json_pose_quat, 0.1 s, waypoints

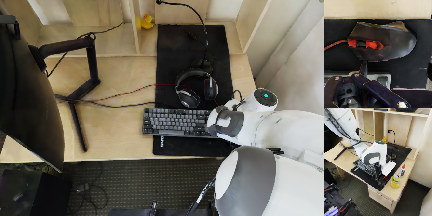R 469 -210 61, 0 1 -100, -100 4 0, 89. Camera 167 87 936, 45 0 -89, 0 -100 0
{"arm": {"position": [0.469, -0.210, 0.061], "rotation": [0.001, -0.694, 0.720, 0.004], "gripper": 0.089}}

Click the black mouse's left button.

{"arm": {"position": [0.472, -0.213, 0.059], "rotation": [0.002, -0.691, 0.723, 0.001]}}
